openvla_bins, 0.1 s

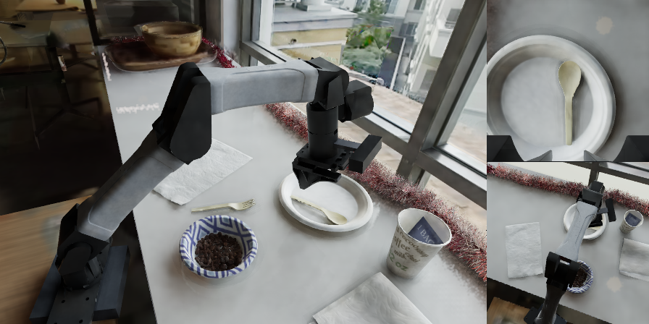R 144 41 693, 17 82 55, -63 52 -58, 37. Camera 507, 4 -82 -58

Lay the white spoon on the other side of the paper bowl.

129 129 128 128 128 128 127
